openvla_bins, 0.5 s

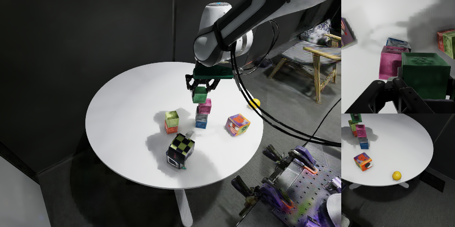R 125 -82 755, -4 70 71, -100 0 -5, 54. Camera 687, 1 -71 -71

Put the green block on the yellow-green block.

86 145 132 128 115 114 39
